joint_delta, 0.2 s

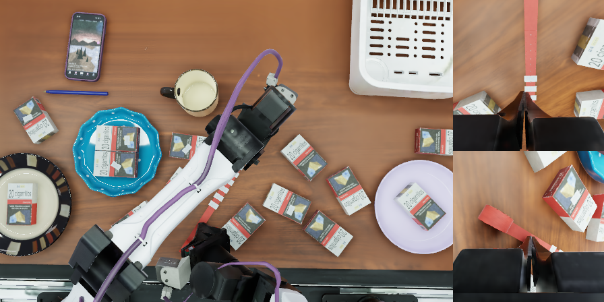R joints 72 101 39 20 9 -35, 172 55 18, 38 64 -67, 86 1 50, 0. L joints -45 137 119 -57 -2 -11, 351 -46 50, 21 -17 -96, -55 -84 2, 0. Camera 278 -22 844, 8 2 -100, 0 -100 -2

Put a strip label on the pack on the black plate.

R500500500500500500501 L490496508508488483500
